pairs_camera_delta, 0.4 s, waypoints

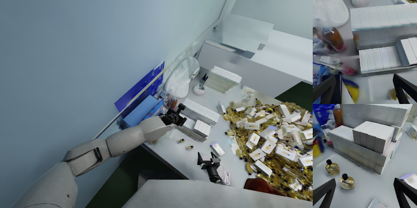R 343 349 773, -2 -61 79, 100 0 2, 89. L 159 84 804, 45 -8 89, 76 55 -34, 90. Base. Camera 999, 1 -53 -85

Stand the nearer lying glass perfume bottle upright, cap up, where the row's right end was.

done
